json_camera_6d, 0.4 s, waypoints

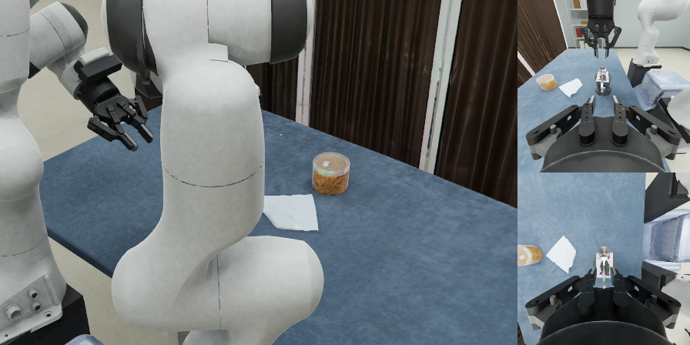R -71 -9 1388, 6 85 53, -67 42 -60, 29. L -245 -69 1518, 66 72 -21, -66 43 -62, 34. Camera 982, 0 -82 -57
{"right": {"position": [-0.071, -0.009, 1.388], "rotation": [0.736, 0.321, -0.596, -0.674, 0.424, -0.604], "gripper": 0.029}, "left": {"position": [-0.245, -0.069, 1.518], "rotation": [0.355, -0.547, -0.758, -0.658, 0.430, -0.618], "gripper": 0.034}}

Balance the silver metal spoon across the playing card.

{"right": {"position": [-0.064, -0.017, 1.374], "rotation": [0.741, 0.321, -0.590, -0.670, 0.422, -0.612], "gripper": 0.029}, "left": {"position": [-0.245, -0.070, 1.518], "rotation": [0.353, -0.547, -0.759, -0.658, 0.431, -0.617], "gripper": 0.034}}
